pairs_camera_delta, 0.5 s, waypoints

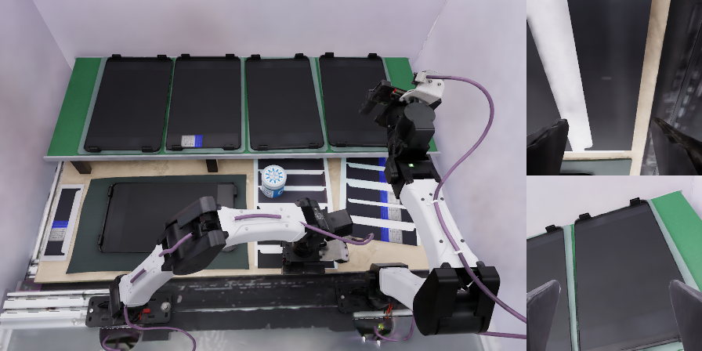R 299 -184 875, 14 -82 55, 96 26 14, 90. L 61 214 962, 0 49 87, 1 87 -49, 68. Camera 963, 3 -50 -87

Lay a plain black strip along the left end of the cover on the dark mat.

R: position x=+0 y=+0 z=+0 | L: position x=-5 y=+9 z=+14 rotation rx=-0.5 ry=-1.8 rz=+1.0 grip=-1
